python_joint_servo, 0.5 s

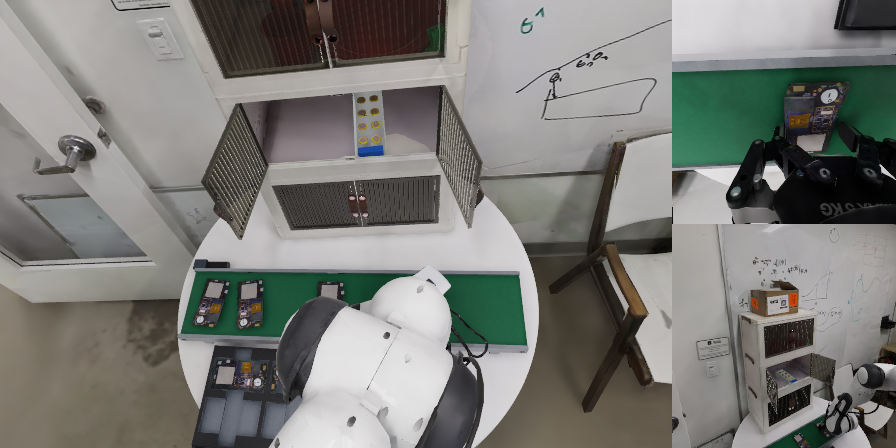R joints -26 67 9 -105 -16 189 -10, 614 -124 52, 34 4 -94, -6 100 3, 74. Camera 166 -185 1166, 50 20 -84, 14 -98 -15
arm.servo_j([-0.451, 1.171, 0.163, -1.829, -0.280, 3.300, -0.177])
arm.gripper.move(0.074)

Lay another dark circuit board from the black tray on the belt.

arm.servo_j([-0.443, 1.036, 0.172, -1.974, -0.332, 3.300, -0.194])
